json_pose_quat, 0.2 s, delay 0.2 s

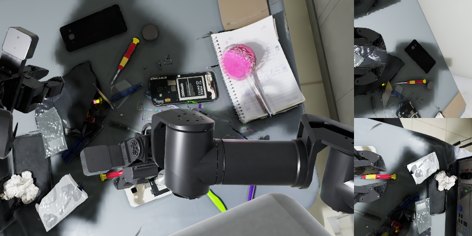R 292 160 36, -3 44 -90, 100 8 0, 25. L 509 264 101, 42 -30 -86, -58 -82 0, 27. Camera 155 42 1146, 21 -3 -98, -14 -99 0
{"right": {"position": [0.292, 0.160, 0.036], "rotation": [0.168, -0.659, -0.716, -0.156], "gripper": 0.025}, "left": {"position": [0.509, 0.264, 0.101], "rotation": [0.080, 0.918, -0.293, 0.253], "gripper": 0.027}}

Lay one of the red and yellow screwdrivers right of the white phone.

{"right": {"position": [0.292, 0.163, 0.015], "rotation": [0.165, -0.658, -0.719, -0.152], "gripper": 0.005}, "left": {"rotation": [0.081, 0.918, -0.293, 0.254], "gripper": 0.026}}
